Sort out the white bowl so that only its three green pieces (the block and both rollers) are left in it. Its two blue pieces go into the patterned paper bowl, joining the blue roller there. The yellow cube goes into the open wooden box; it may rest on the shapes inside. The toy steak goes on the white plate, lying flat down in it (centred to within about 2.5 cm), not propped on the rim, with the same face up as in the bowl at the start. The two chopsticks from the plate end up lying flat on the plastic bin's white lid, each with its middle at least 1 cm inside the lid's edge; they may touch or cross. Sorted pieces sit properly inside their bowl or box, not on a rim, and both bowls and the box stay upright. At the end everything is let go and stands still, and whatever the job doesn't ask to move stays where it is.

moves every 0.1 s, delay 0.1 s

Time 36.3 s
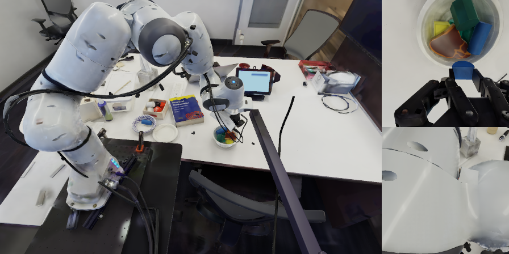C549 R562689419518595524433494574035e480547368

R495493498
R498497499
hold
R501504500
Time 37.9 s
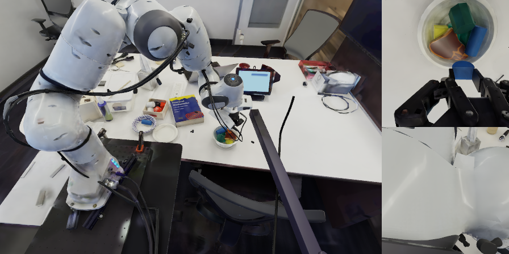C549 R560687418517596523433495574035e478545368

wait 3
R497500500
R495500500
R487500501499498500490
R478501501498497500490
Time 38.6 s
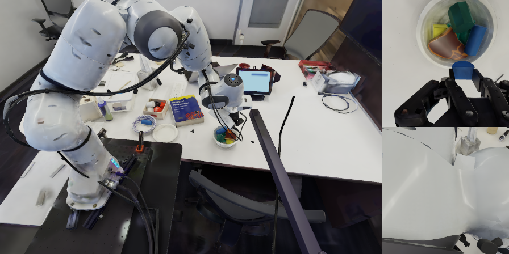C549 R560687419517596523432494574035e478545368

R465501501496495500490
R455500501495494500490
R448497500494493499490
R445494498494493499490
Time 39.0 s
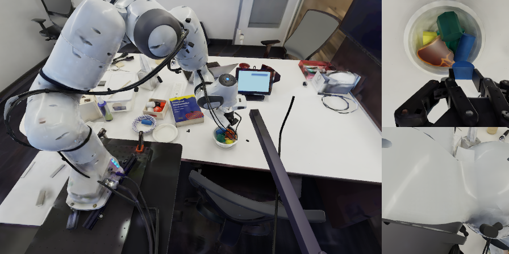C549 R552690421515596522430495571035e477544370

R444491495493493499490
R444490493493493500490
R446490492493494500490
R446490493494494499490
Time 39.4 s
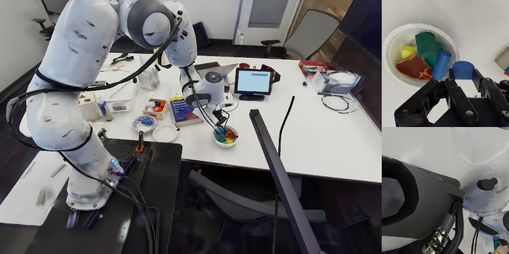C549 R537691423513598518425498566035e471540375

R446490493494494499490
R446491493494493499490
R447491493494493500490
R447491493494493500490
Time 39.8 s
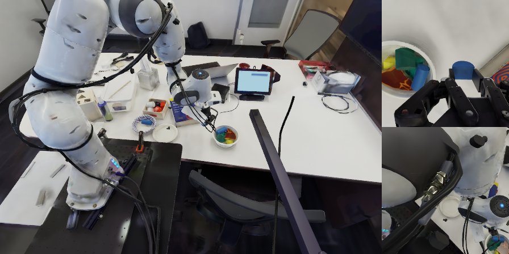C549 R524692424511598515421500562035e465537378

R449491493494493499490
R449491493494493499490
R448491494495493499490
R449491494495493500490
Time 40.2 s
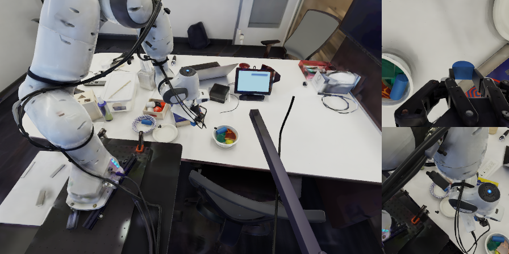C549 R507693425509599509417502555035e457534383

R449491494495494500490
R450491494495494500490
R451491494495493500490
R450491494495493500490
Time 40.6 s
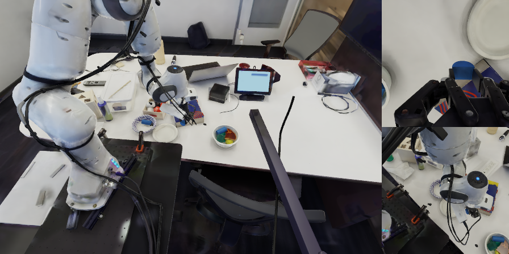C549 R492693426507600505413503549035e449532388

R450491494495493500490
R451491494496494501490
R450492494496494501490
R450492494495494502490
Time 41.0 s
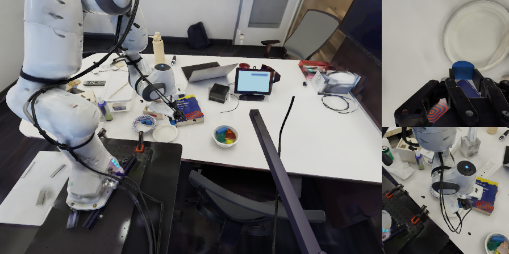C549 R477694428506600502410505543035e440531391

R451492494495494502490
R450492494495493502490
R450492494495493502490
R451492493495494503490
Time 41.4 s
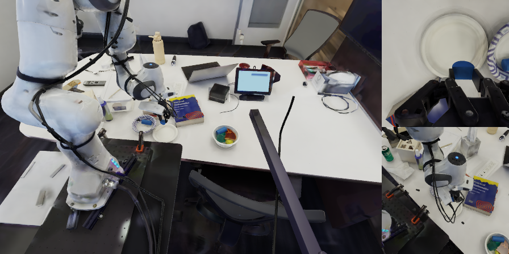C549 R462695429505600498407505536035e431530393

R451493493495494503490
R452493494495494503490
R452494494495494503490
R453498494495494503490
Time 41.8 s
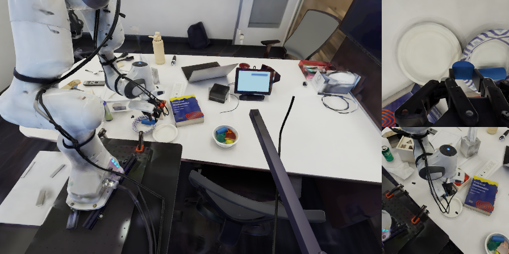C549 R448696430503600494405504529035e423530395

R453502494494494503490
R454506494494494503490
R466514494495495502490
R478521495496496502490
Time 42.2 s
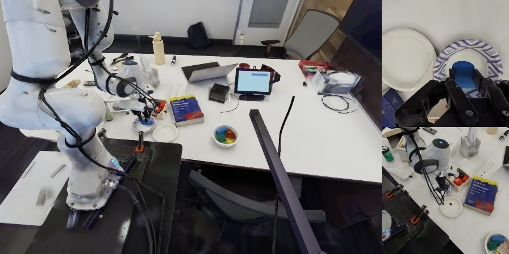C549 R433697430500600491403503523035e417530396

R492529495497497501490
R500534496
R504534498
R505531499
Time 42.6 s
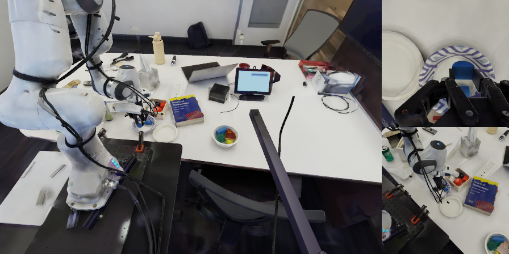C549 R429704429499599487402502521035e415535400

R504525499
R503519500
R502511500501499500514
R502506500501498500514
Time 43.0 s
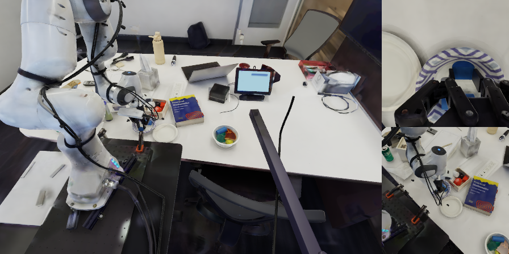C549 R429711428499599487402502522035e417541404

R503504501501498500514
R503503500501498500508
R503502499
R503501499
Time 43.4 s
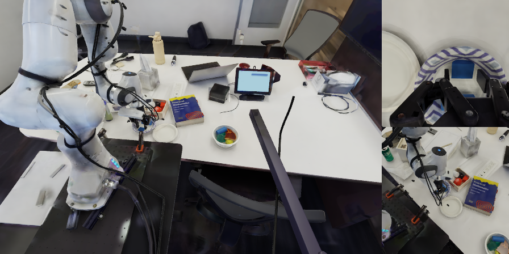C549 R429712429499599487402502522049e417542405

R502500498
R502500498
R501499498
R500499498
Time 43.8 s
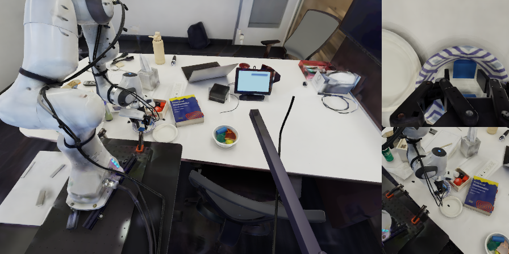C549 R430712429499599488402502521049e418543405

R499499498
R499492496
R499486495
R499474495500500500531
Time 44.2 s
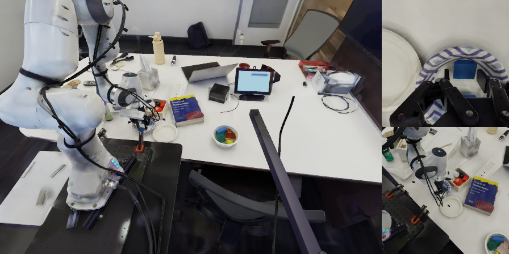C549 R430712429500599488402502520049e418542405

R499462497500500500531
R504453499500503500529
R509448498499506499520
R517448495499509500512
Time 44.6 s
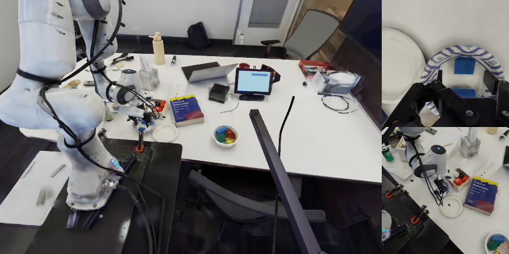C549 R431706429500599489402502520073e418537401

R523450493499512500500
R516462491499510500500
R508474491498507501500
R498485493498505501500
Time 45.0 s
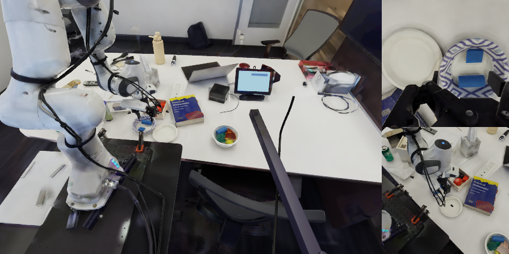C549 R439695429501600490404503527080e418529394

R493491494497504501500
R493493495498503501500
R494493496498503501500
R495493498498503501500
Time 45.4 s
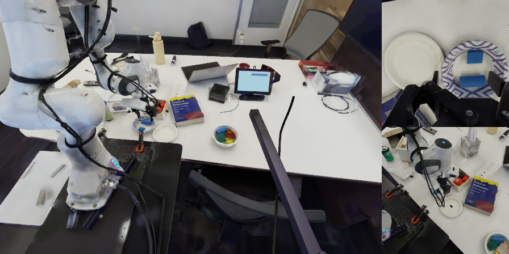C549 R439694428500599489404503528080e418527393

R497494499
R499495500
R500498500
hold
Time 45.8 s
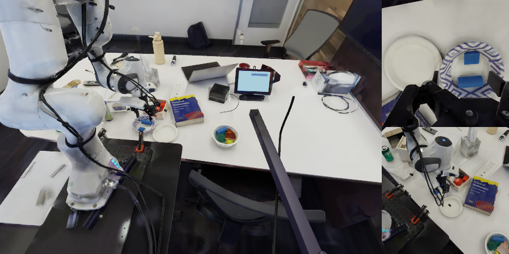C549 R437692428499599488405503531080e417526391

hold
hold
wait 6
R504502502500502499500e501502502
R515503505501509499500e505505505
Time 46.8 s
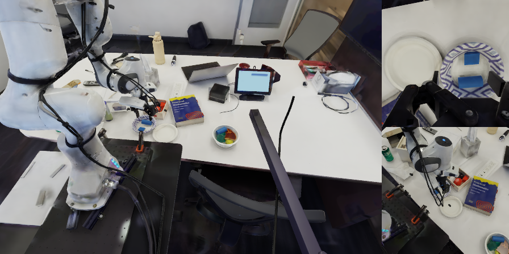C549 R437691428499599488405503531080e417526391

R531505509501520498500e511508508
R552507513501533497500e518513512
R571510516501545497500e526519516
R588513517501554497500e533525519
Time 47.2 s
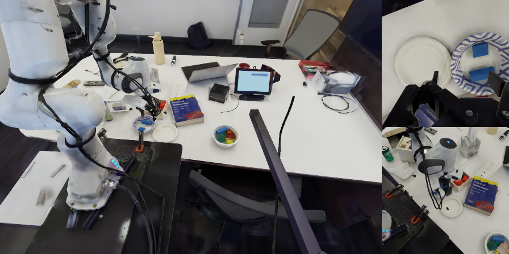C549 R446691429500599489413505550080e420527392

R601514515502562497500e538530521
R612515510502567497500e542534521
R619515504503571497500e545537519
R623514497504572497500e548540516
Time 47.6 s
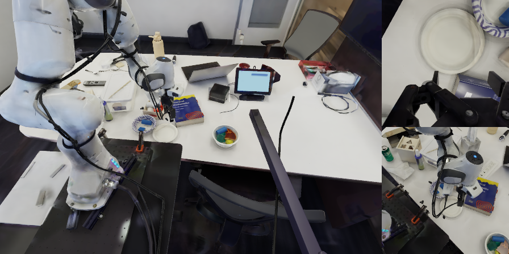C549 R476692431498600492460506591080e430532395

R623513491505572497500e549541513
R620511485506569497500e548541509
R614509481506565497500e546541506
R605508478507559497500e543539503
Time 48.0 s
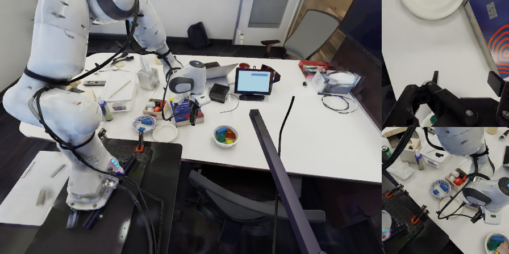C549 R513692426498600499531502595080e444540397

R592507479507552498500e538537501
R577507482506544498500e532533500
R560507487505534499500e525529500
R540507495504523499500e517523501
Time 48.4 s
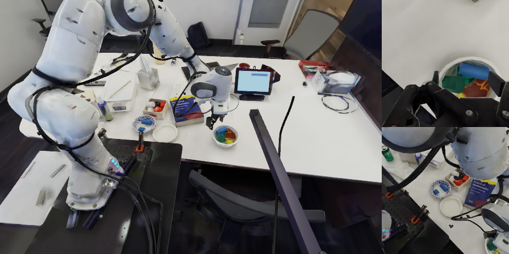C549 R541691417502600504575496566080e455547396

R522508503503513500500e509517503
R510508507503507500500
R504508509502504500500
R503507508502502500500
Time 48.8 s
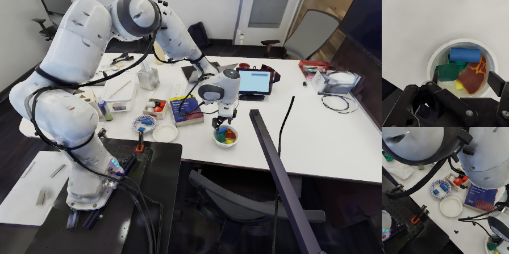C549 R548691415503600506584494554080e459551395

R502506507
R502506507
R501505506
R501504504
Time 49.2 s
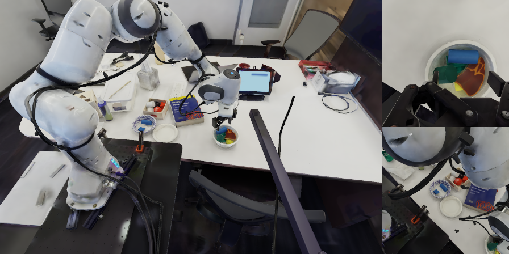C549 R549692416503600507585494553080e459552396

R501503502
hold
hold
hold
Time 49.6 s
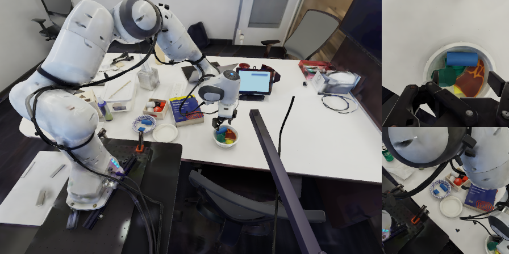C549 R549694417503600507585493553080e459553396

R500498499
R499498499
R499498499
R499498499
R499498499
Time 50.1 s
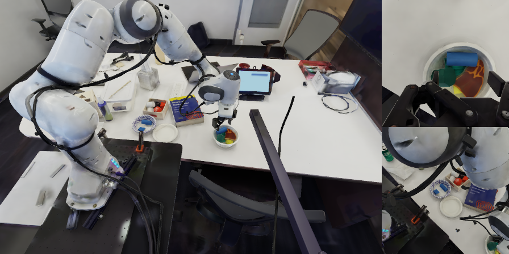C549 R549694417503600507584493553080e459553396

R499498499
R499498499
R499504503500502500492
R499509506500503500492
R499510506500503499493
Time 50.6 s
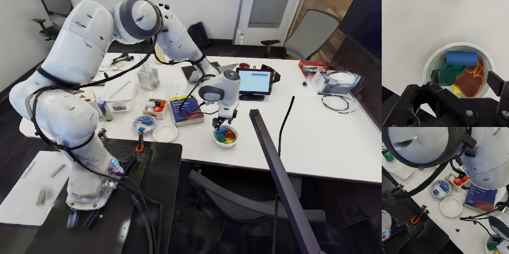C549 R549694417503600507585493553075e459553396

R500513507499504499500
R501515506499504499500
R503516506498504498500
R504517506498504498500
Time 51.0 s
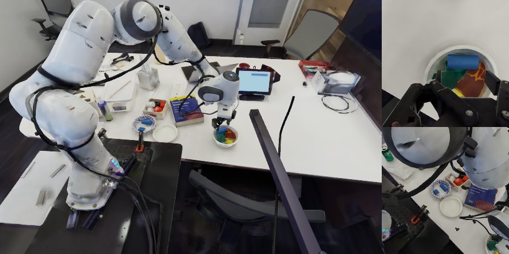C549 R548695418503600508585494552072e459554397

R504517506499504498500
R505517506499503498500
R505514505499503498500
R506511504499503497500
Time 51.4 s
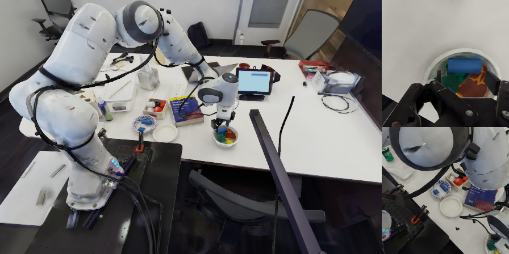C549 R548698419502600507586494551072e459556398

R506509503499503497500
R506507503499503497500
R506506503499503497500
R506506503499503497500
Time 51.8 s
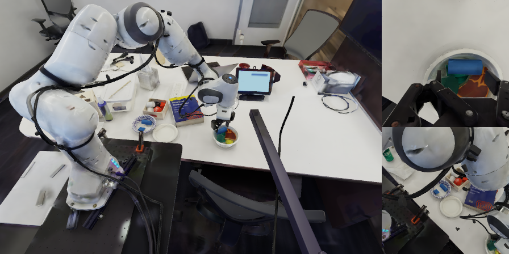C549 R548699419503600507586494551072e460558398

R505506502499503498500
R503505501
R502503500
hold
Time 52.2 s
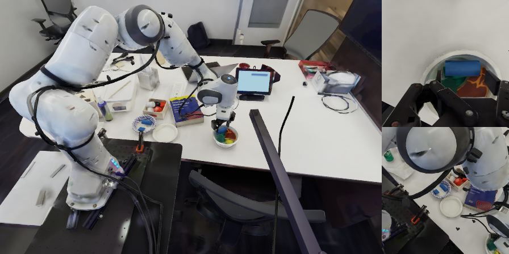C549 R549701420505600506587493549072e460559399

hold
R500498499
R500498499
R500498498
R500498498
R499498498
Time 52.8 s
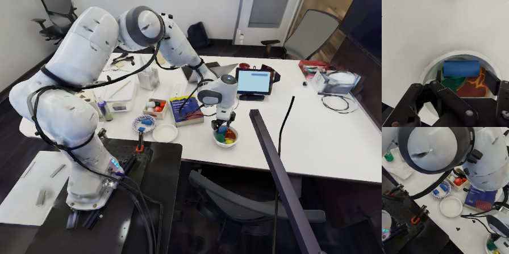C549 R549701420505600506587493549072e460560399

R499498499
R499498500
R498498501
R498498501
R498500501
R498501501
R499505501
R499509501
R499512502
R500515501
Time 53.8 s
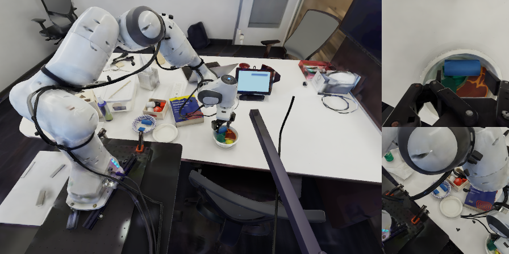C549 R549702420505600506587493549072e460560399

R502514501
R503514501
R504512501
R504510501
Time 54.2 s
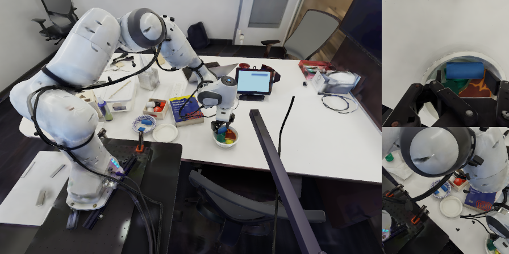C549 R548703420504600506587494549072e461561399

R503508501500500499460
R503507501501500499460
R503507501501500499460
R503507500500500499460
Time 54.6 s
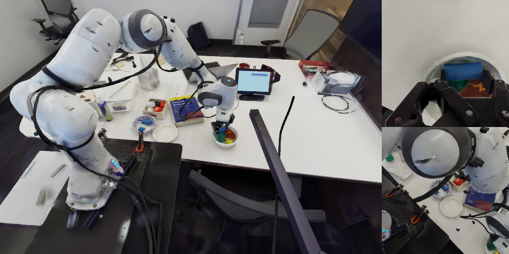C549 R549704420504600506587494549060e461561399

R502506500500500499460
R502506500500499499460
R501506500
R501506500
R501506500
R501506500
R498502498
R496498496
R494491495
R492484494
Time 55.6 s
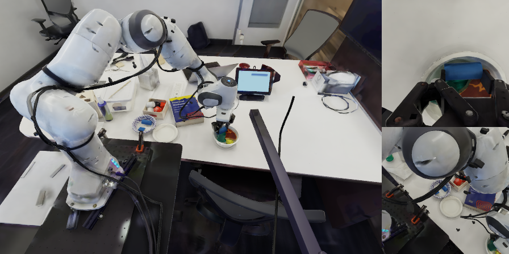C549 R549704420505600506587493549060e461562399

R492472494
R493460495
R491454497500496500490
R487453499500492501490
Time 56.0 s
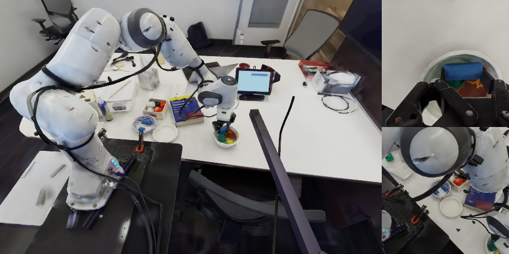C549 R551701420507600506587491549060e460560399

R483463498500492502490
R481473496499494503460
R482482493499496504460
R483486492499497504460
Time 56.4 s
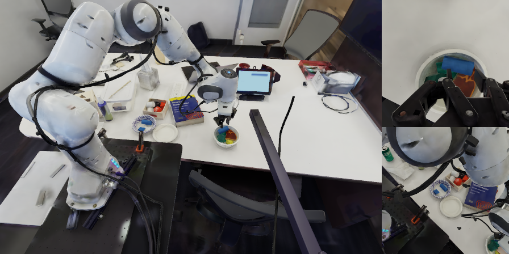C549 R551694422508599507585489552038e458555398

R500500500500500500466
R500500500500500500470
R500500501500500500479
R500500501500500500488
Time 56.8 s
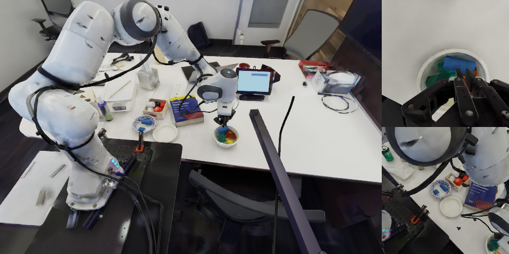C549 R551694421508599507585489552008e458555398

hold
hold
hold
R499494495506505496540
